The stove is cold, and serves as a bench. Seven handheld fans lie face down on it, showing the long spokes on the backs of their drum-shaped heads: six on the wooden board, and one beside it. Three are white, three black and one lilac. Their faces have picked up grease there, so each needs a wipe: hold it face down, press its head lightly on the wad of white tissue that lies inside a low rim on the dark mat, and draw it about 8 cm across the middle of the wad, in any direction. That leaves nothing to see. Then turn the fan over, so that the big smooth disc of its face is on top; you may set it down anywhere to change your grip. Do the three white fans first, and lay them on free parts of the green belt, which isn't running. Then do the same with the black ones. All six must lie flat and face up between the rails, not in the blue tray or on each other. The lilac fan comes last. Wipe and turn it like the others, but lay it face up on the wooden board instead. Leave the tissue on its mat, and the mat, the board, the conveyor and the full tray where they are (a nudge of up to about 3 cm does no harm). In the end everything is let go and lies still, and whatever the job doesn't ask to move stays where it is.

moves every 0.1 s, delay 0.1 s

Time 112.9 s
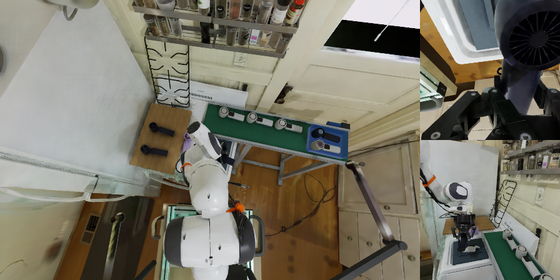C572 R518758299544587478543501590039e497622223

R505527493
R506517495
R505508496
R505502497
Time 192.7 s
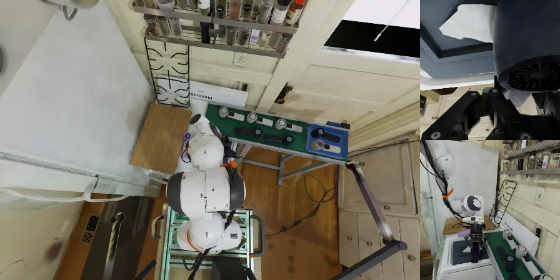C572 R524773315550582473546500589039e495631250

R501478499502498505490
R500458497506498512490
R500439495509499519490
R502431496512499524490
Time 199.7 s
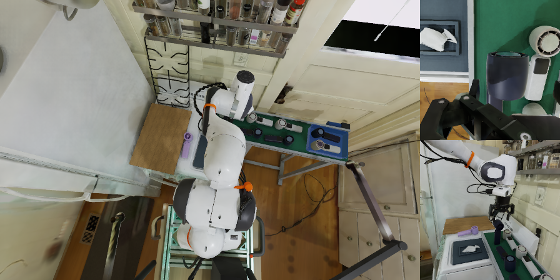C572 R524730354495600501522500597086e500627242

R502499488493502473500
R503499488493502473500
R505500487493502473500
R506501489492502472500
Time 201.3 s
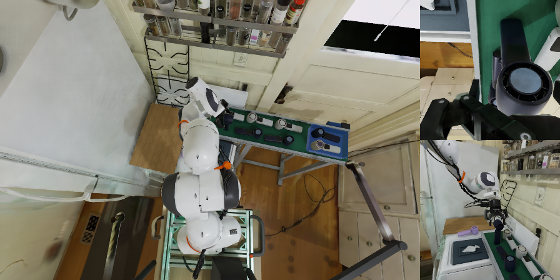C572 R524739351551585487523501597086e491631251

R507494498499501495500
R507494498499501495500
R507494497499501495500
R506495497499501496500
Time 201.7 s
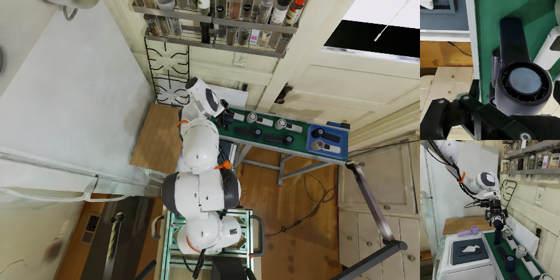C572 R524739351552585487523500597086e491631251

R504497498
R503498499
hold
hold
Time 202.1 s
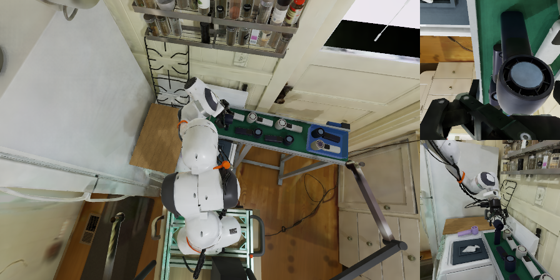C572 R525738351554583486524500597086e491631251

hold
hold
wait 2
R499500500500500500460
R499500500500500500460
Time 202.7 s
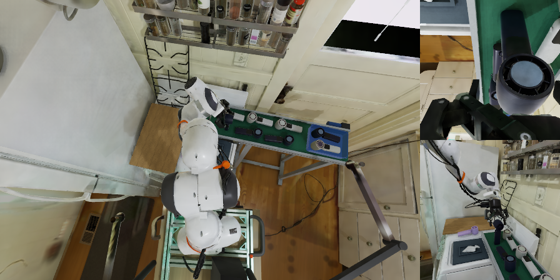C572 R525738351554583486524500597085e491631251

R499500500500500500460
R500500499500500500460
R500500499500500500460
R500500499500500500460
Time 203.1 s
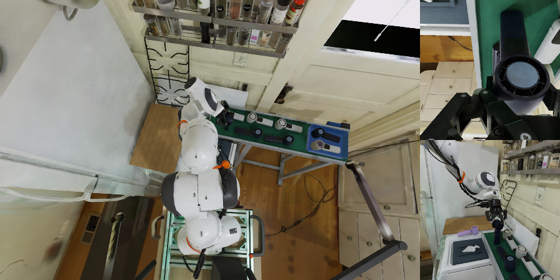C572 R525738351554583486524500597056e491631251

R500500499500500500460
R500500499500500500460
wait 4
R499489499502500508490
R499477500504500516490
R498476500505500523490
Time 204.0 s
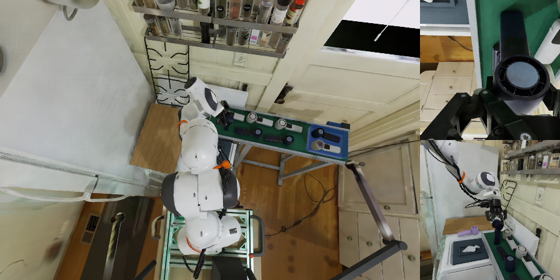C572 R525738351553584486524501597056e491631250

R499476501507499528490
R500484502509498530490
R498494501509498530490
R497503500509498529490
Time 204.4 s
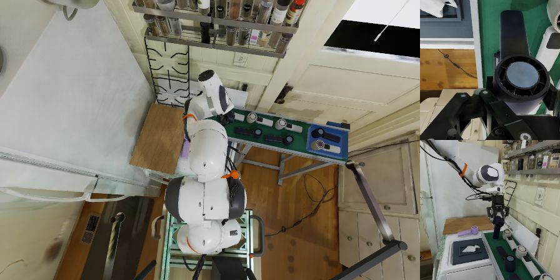C572 R525733351531594489526502597056e495629246

R496508499510498529490
R495510500510498528490
R496510500510499528490
R497510501511499528490
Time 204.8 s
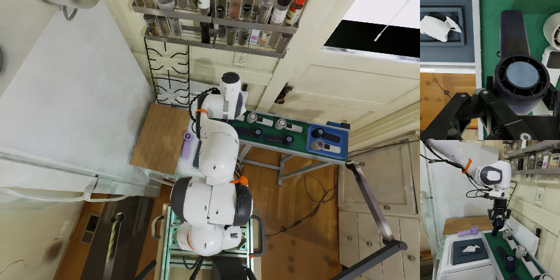C572 R524737351503600495525504597056e499628244

R498511502511499527490
R500514504511500527490
R501518505511500526490
R501524506510501526490
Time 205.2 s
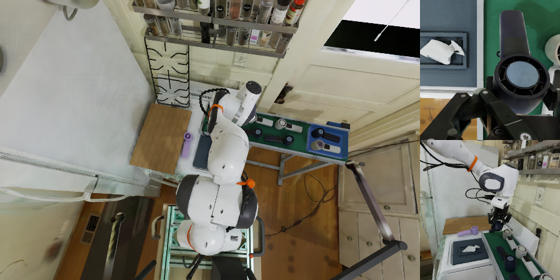C572 R523742350472596504523503597056e503629245

R501528506509501526490
R500531506509500527490
R500532507509500527490
R502521510508500520490
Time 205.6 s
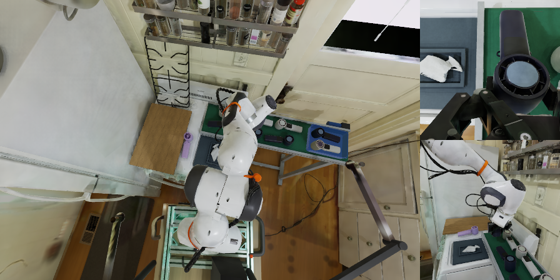C572 R522751349451587509523503597056e507632251

R503517512508501518490
R502513513507501517490
R500511513507501517490
R503507512506501513490
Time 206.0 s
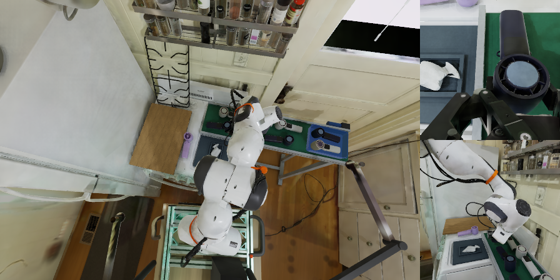C572 R521759349437576512522503597056e512637257

R504506512506502511490
R504504511505502509490
R503503511505502508490
R504501510505502506490
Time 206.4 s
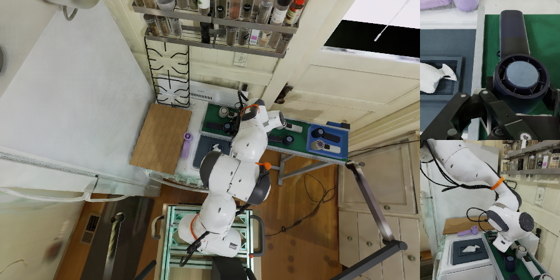C572 R521763349430570514522503597056e516641261

R504502510504502505490
R504503510504502503490
R504505510504502503490
R503504510503502502490
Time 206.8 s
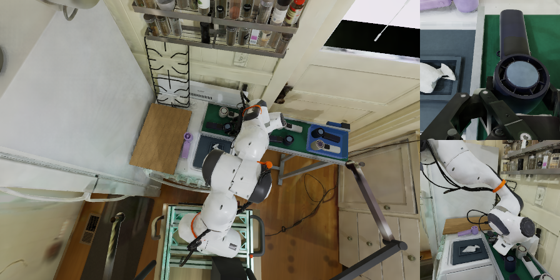C572 R521764349428567514522503598056e517643262

R503503510503502502490
R503503510503502502490
R503503510503502502490
R503503510503502502490
R503503510503502501490
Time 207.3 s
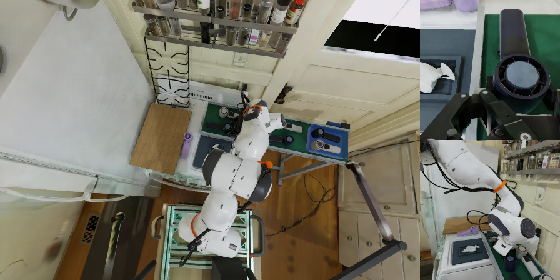C572 R521764349427567514521503598056e518643263

R503503509503502501490
R503503509502503501490
R503503509502503501490
R503502509502503501516
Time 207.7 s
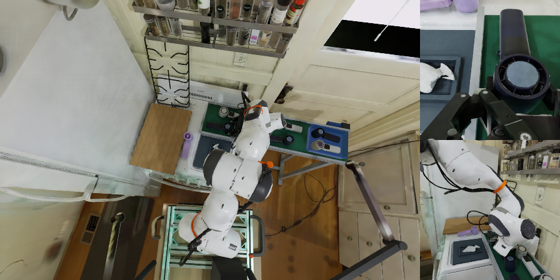C572 R521764349427566514521502598056e518643263

R503502509502502500516
R503479509501502495516
R504455508500502489510
R497442501499496485500
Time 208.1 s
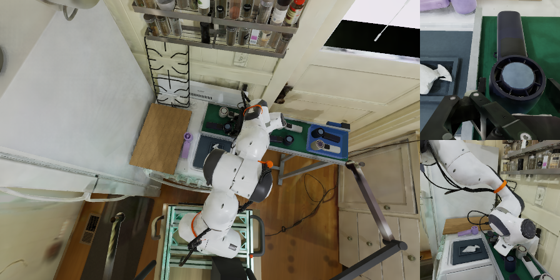C572 R522763352428567515522501598072e517642261

R487435493498490482500
R475450486498484484500
R467468480499480488500
R463487475498477492495
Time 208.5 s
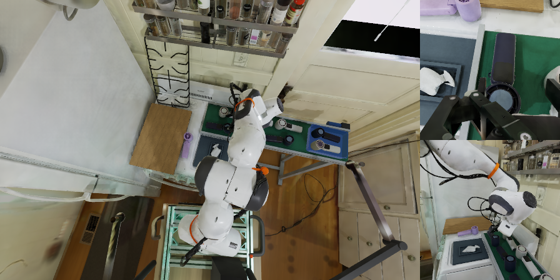C572 R516746353437577506507499600072e511636256

R465499472498476494495
R466502472499474495494
R467501474500473495500
R468499475501472495500
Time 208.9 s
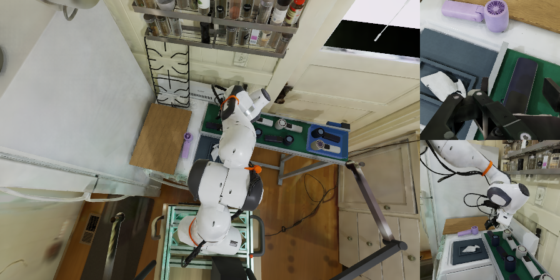C572 R505747348440580491486500599066e507635255

R468498477501472495500
R468496478502472495500
R469495479502472495500
R470495479503472495495
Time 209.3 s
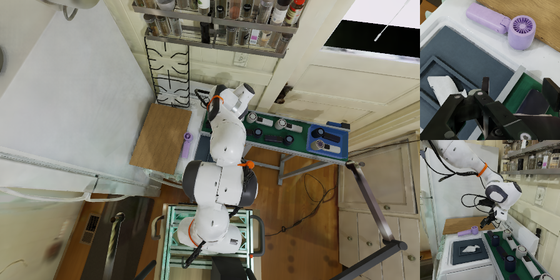C572 R493749343447582476459500591065e504635256

R470495480503472496495
R471496480503472496494
R472498480503472496500
R474501481503472496500
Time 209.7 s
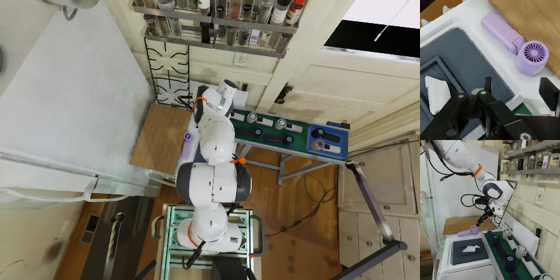C572 R481750338458584465436499577058e499635257

R475504482503472496500
R477508482503472496500
R478513483503472496500
R481517485503473497494
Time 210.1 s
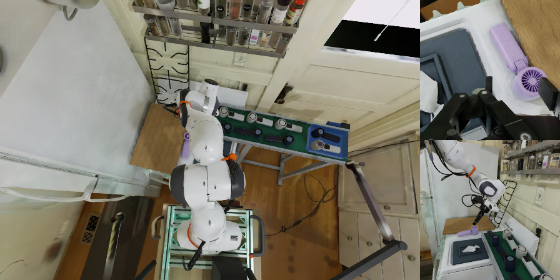C572 R470752333472586457415499553058e495635257

R485519488504476497494
R489518491504479498500
R496512495504486498500
R499510496503489498500
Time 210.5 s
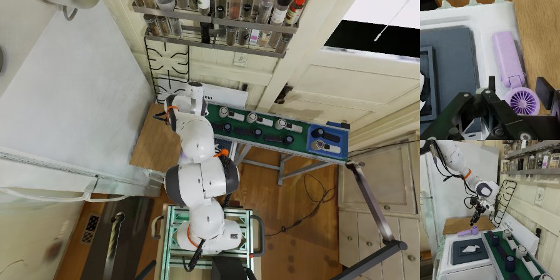C572 R463756330482587454407499536052e492636259

R501509497503490498500
R501509497503490498500
R500509497504490498500
R499508497504491498500
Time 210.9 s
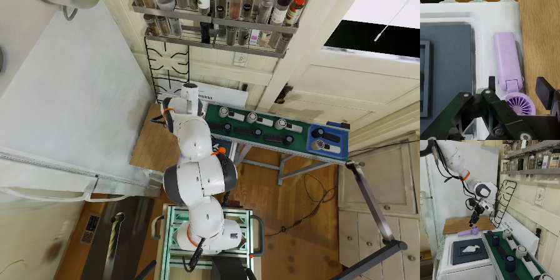C572 R461759329486587453404499528052e490637260

R499508497504491498500
R500508497503491498500
R502506497503493498500
R504504498503495498500
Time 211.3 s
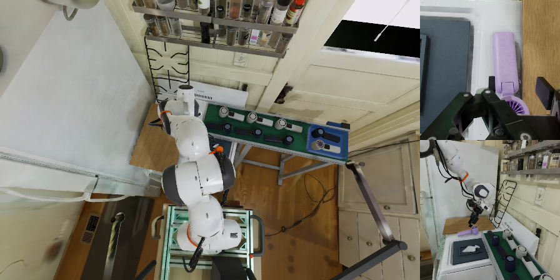C572 R459761329489588453402499520052e489638260

R506503499503497498500
R507501500503497498500
R507501499502497498500
R507501499502498498500
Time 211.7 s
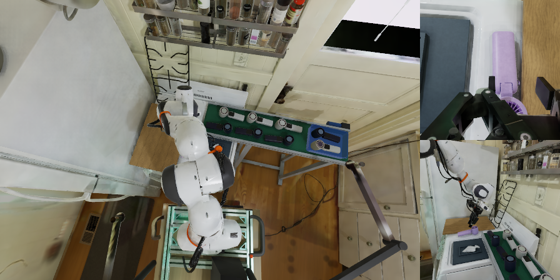C572 R459762329490588453402499519052e489638261

R505500499
R504499499
R502498498
R502497498
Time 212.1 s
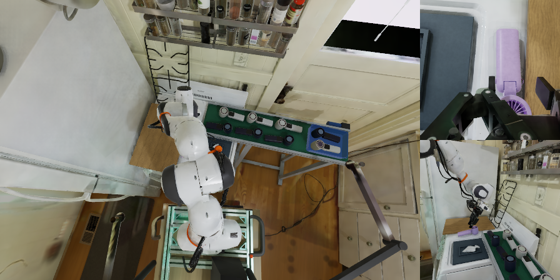C572 R460762329492589454402500517052e489638261

R501497498
R502497499
R501498499
hold
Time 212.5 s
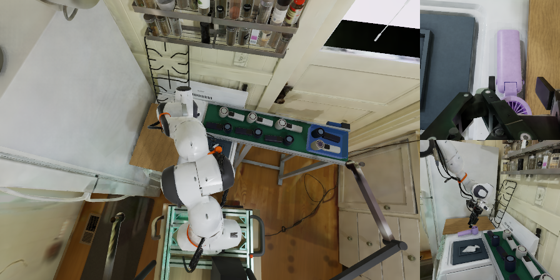C572 R460762328492589455402500517052e489637260

hold
hold
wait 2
R498513494
R497527487
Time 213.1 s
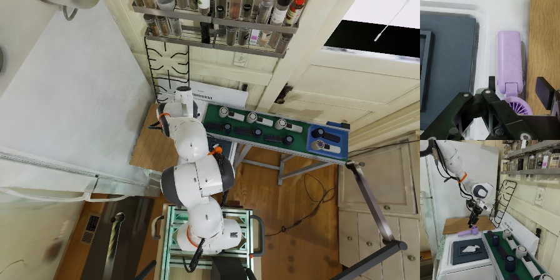C572 R461762328493589455402500517052e489637259

R495537481
R495530484
R496520491
R496510498
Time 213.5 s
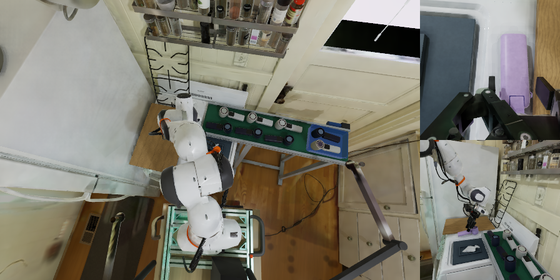C572 R460770323493589455401501517052e488637260

R497504502
R497502503
R497502503
R496514496
R495527489
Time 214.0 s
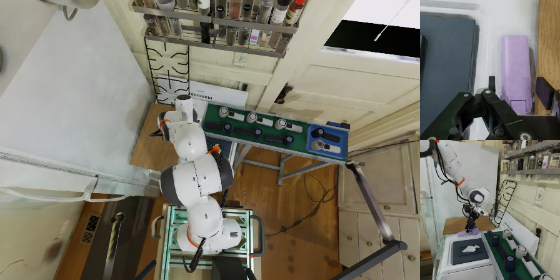C572 R460771323493589455401501517052e488638260

R495526489499500501494
R495521489499500501494
R495511494499500501493
R496504498
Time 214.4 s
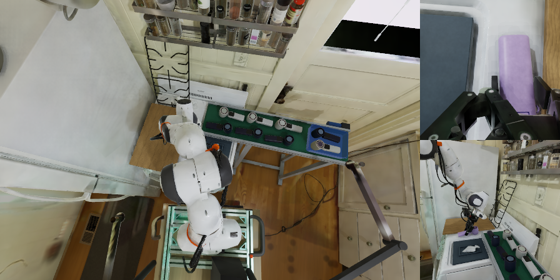C572 R460777320493589455401501517045e488639262

R497500499
R497500499
R497500499
R497500499
R497500499
R497500500
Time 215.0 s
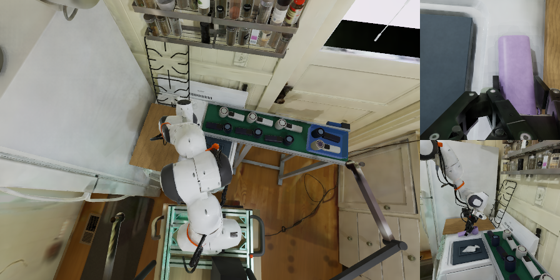C572 R459778320493589455401501516043e488639262

R498500500
hold
hold
hold
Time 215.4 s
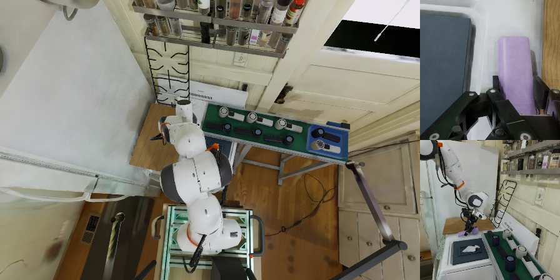C572 R459778320493589455401501517043e488639262

hold
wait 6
R500500500500500500460
R500500500500500500460
R500500500500500500461
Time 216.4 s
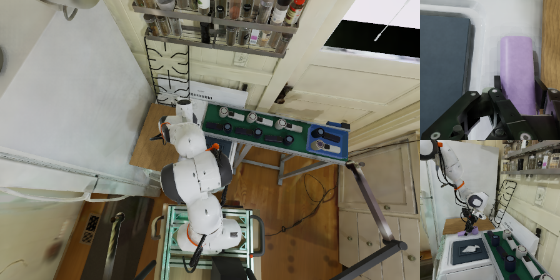C572 R459778320493589455401500517039e488639262

R500500500500500500461
R500500500500500500461
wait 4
R500478500
R500456500
R502434499500501500490
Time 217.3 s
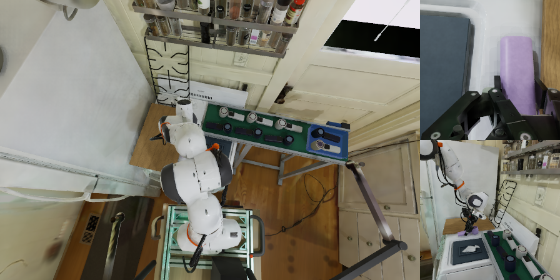C572 R459777320492589455401500517039e488639261

R503417497500502500490
R512422488498509500490
R520434479496515500490
R527457470494521500490
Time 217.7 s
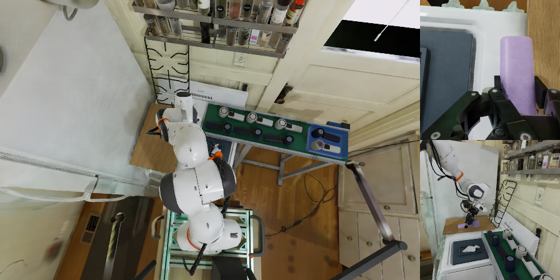C572 R459759321489588455402499520039e490633254

R532477465492524500490
R533489462492526501490
R531493461492526501490
R529493462492526502490
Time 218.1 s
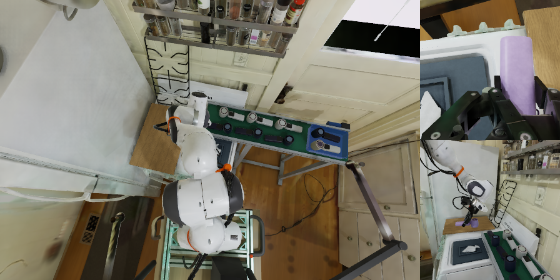C572 R469754312475584452411498545039e494628245

R528492463493526502490
R527492464494526502490
R527492465494526502490
R526499466495526503490
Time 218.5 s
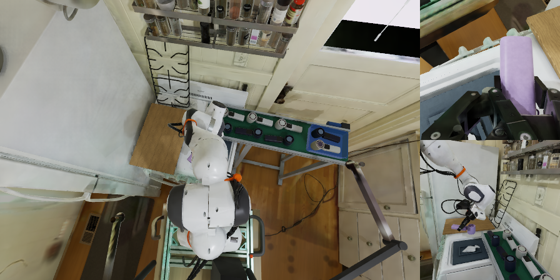C572 R476755305461580454422499563039e497627241

R525506468495526503490
R519518474497521502490
R513525480498515501490
R506526486499510501490
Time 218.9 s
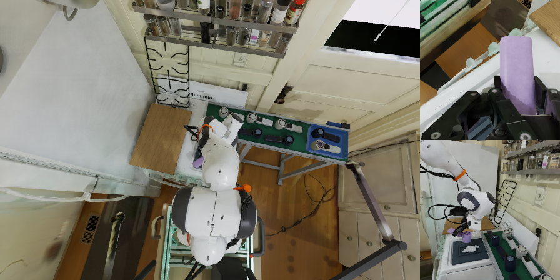C572 R484759297448576461439500579039e500625237

R502523491499506501490
R501514496499503500490
R501506499
hold
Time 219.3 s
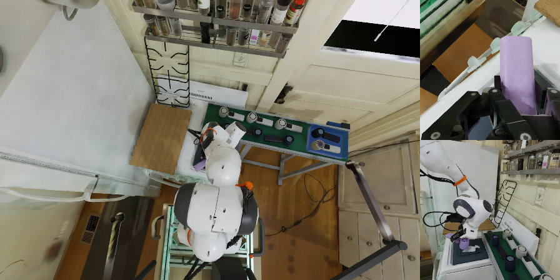C572 R485767294446575463444501583039e501626240

R501497501
R501496502
R501496501
R500502501
R499507501
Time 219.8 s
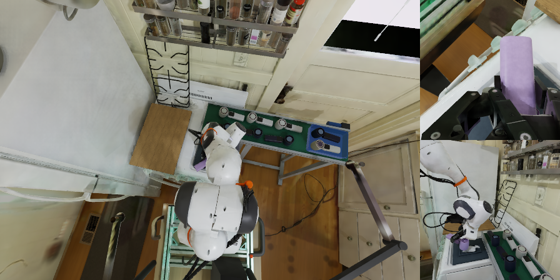C572 R486767294445575463445501583039e501627240

R499511500
R499514500
R498515499
R498516498
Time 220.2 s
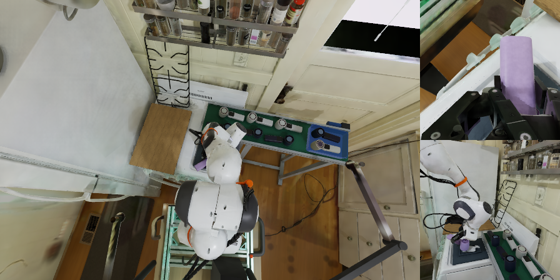C572 R486769294445576464445500584039e502627242

R498515499
R498515499
R498512499
R498509499
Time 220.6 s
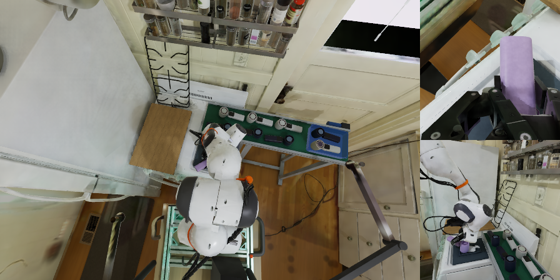C572 R486771294445576464445500584039e502628244

R498506500
R498505500
R498505500
R498504500
R498504500
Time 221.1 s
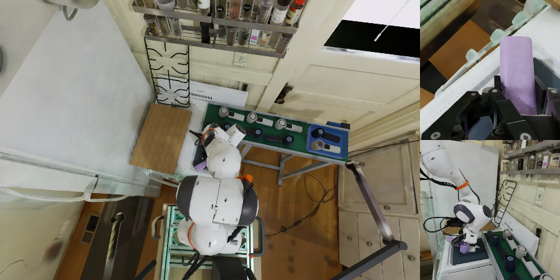C572 R486772294445576464445500584039e502628245

R498503500
R499502501
hold
hold
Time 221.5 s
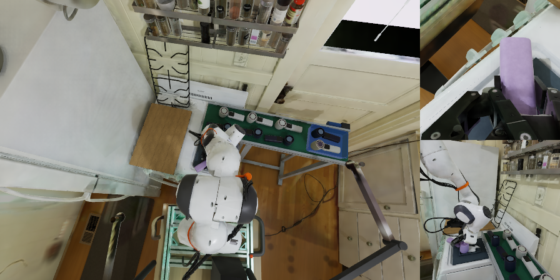C572 R485774294446575463445501583039e502629246

hold
R500498501
R500498501
R502500506498500504490
R503502511496500507490
R505502518496500507490
R507503524497500506490
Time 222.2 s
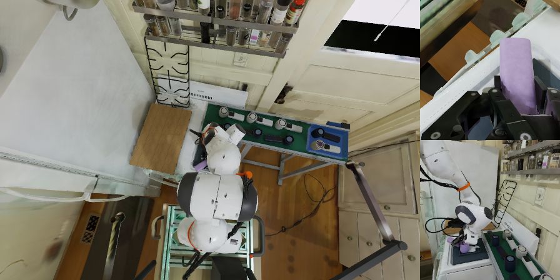C572 R485773294444573462445501583039e502630248

R509503529498501504490
R510502531499501503490
R511501532498501503490
R512502534
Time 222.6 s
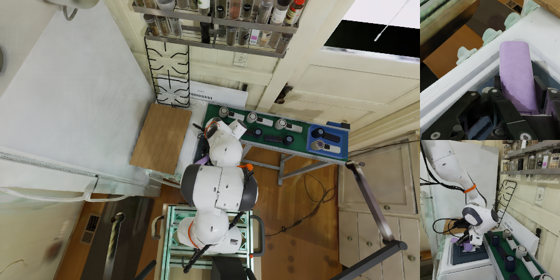C572 R486773300441570460444500583039e504633254

R513504534498501502490
R511504528496501504490
R511504523495501504490
R511505522495502504490
